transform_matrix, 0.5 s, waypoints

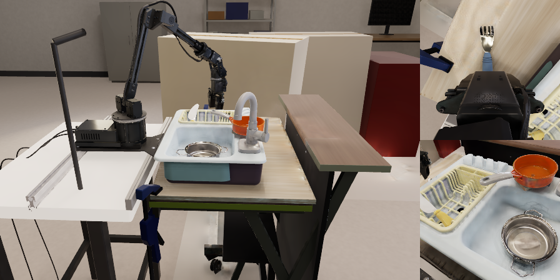R 252 232 80, 0 -1 -100, 50 -87 1, 41. Camera 261 -900 421, -2 92 -39, 100 2 -1
matrix: 0.867 0.498 0.003 0.252 0.498 -0.867 -0.007 0.232 -0.001 0.008 -1.000 0.080; gripper: 0.041

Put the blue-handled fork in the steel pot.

matrix: 0.866 0.500 -0.002 0.251 0.500 -0.866 -0.013 0.235 -0.008 0.010 -1.000 0.019; gripper: 0.042
